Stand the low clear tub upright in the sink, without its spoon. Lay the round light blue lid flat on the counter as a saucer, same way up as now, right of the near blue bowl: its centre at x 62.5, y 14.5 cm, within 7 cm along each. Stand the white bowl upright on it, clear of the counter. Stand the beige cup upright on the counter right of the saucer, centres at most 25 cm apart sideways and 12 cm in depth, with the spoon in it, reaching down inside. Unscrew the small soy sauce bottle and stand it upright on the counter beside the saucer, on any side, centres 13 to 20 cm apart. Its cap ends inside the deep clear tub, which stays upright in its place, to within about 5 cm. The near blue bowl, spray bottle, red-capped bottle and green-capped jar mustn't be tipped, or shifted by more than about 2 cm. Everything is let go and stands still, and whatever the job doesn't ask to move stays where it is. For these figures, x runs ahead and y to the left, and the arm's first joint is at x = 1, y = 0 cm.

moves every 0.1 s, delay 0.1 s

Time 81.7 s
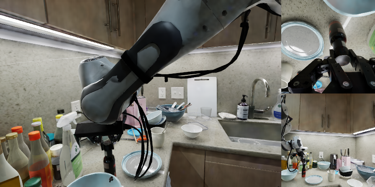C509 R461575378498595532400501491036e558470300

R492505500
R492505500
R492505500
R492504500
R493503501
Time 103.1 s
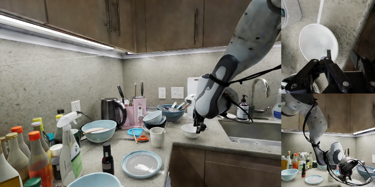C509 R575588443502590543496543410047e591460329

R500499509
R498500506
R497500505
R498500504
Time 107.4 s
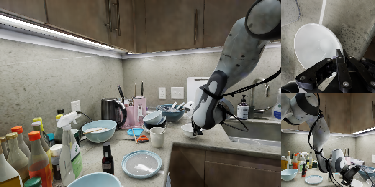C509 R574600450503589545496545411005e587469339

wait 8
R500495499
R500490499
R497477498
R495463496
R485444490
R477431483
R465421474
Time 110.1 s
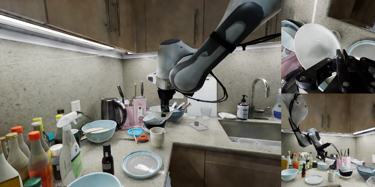C509 R519556412499590544497544410005e594450306

R446517454502504498496
R453533458502504497496
R457546461502504496495
R464556470503504496496
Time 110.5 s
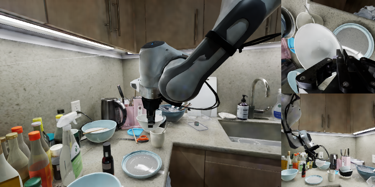C509 R503563393499590543497543410005e589451304

R467560478503503497496
R474556491504503499496
R480551500504503500495
R485537507504502500496
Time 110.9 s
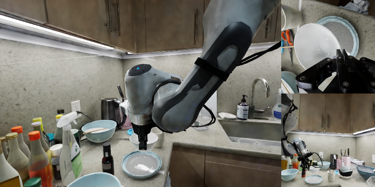C509 R496582382502591542497542409005e578456304

R488525510504502500495
R489510511504502500495
R491500511504502500496
R492494511504502500496
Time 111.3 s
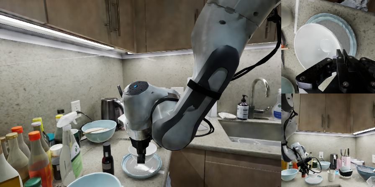C509 R495592382502591542497542409005e571461306

R493493510504502500496
R494493509504502500496
R495494509503502500496
R496495507503501500495
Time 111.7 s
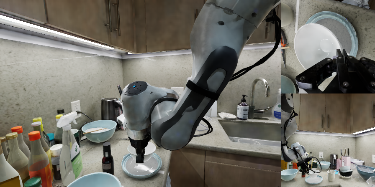C509 R493591383502590543496543410005e570461306

R498497506
R501499504
R502500502
hold
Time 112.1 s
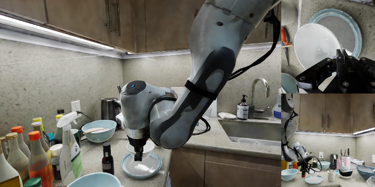C509 R492590384501589545495545411005e570462306

hold
hold
hold
hold
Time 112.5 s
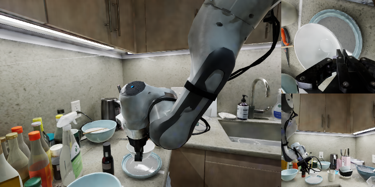C509 R492590384502589545496546411005e569462306

hold
R501503500
R502506500
R503512500
R503518501
R502520500
R500521500
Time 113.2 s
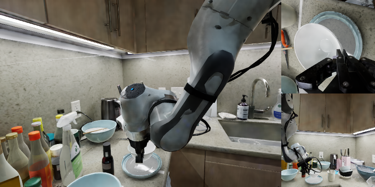C509 R494592385504589546496546411005e568463306

R497518500
R495515501
R494511501
R494508501
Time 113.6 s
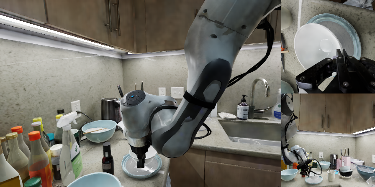C509 R495597384505589545496546411005e566465306

R494505501
R495503501
R495503501
R495503501
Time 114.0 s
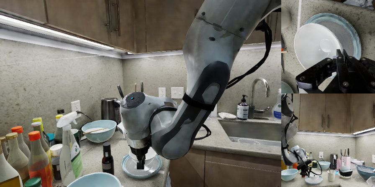C509 R494598385505589546496546411005e565465307

R496503501
R498503500
hold
hold
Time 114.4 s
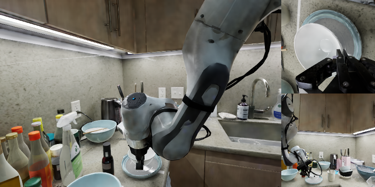C509 R493599385502589546496546411005e565466307

hold
hold
R501500500500500500533
R501500500500500500533
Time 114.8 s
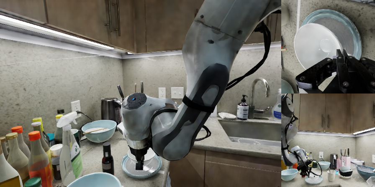C509 R493599385502589546496546411006e565466307

R501500500500500500531
R501500499499500499521
R501500499499500499511
hold
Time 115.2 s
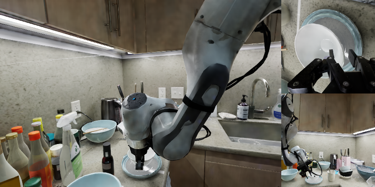C509 R493599385502589546496546411039e565466307

hold
hold
hold
hold
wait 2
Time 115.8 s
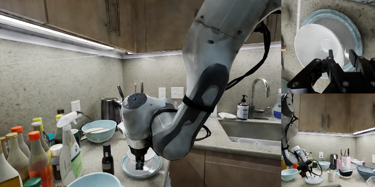C509 R493599385502589545496546411039e565466307

hold
R501495497
R501491495
R501481489
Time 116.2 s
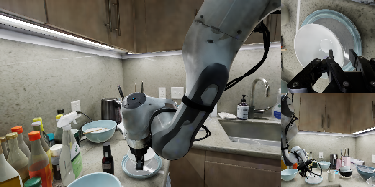C509 R493599385503589545496545411039e565465307

R502471484
R508458474500501501505
R515448464500500501505
R526441453500500500512
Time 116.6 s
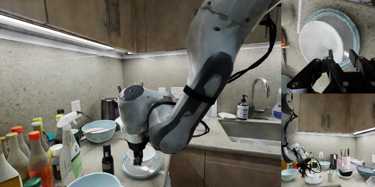C509 R492589382503589545495546411044e572460305

R535438445500500500508
R539442446500500500512
R541447449500500501506
R535462459500501502507
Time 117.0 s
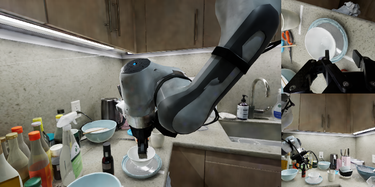C509 R498573370504589545497545411056e585452300

R529474469
R520488479
R513497487
R508503492
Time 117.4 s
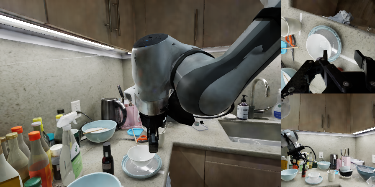C509 R505564363503590544496544410060e599447297

R505505494
R504504495
R503504495
R502503496
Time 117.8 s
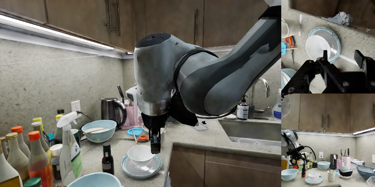C509 R506564362503589545496545411060e600447297

R502501497
hold
R501499501
R500499502
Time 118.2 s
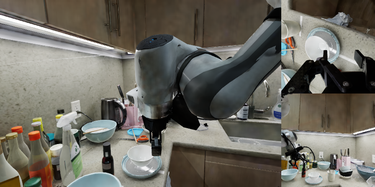C509 R506565361503589545495546411060e600447297

hold
hold
R498501500
R498501500
R498501500
R498501500
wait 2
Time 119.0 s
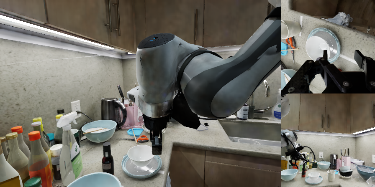C509 R507564361503589545495545411060e601446297

hold
hold
hold
hold
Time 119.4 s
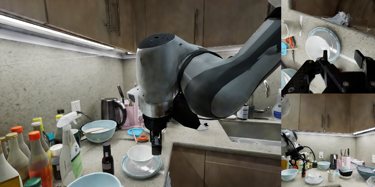C509 R506564361502589545495545411060e601446297

hold
hold
hold
hold
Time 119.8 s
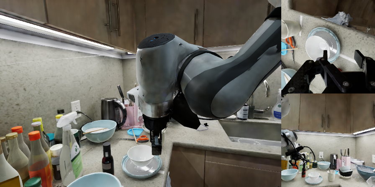C509 R506565361502589545495545411060e601446297

hold
hold
hold
hold
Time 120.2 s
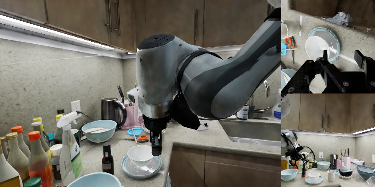C509 R506565361503589545495545411060e601446297

done
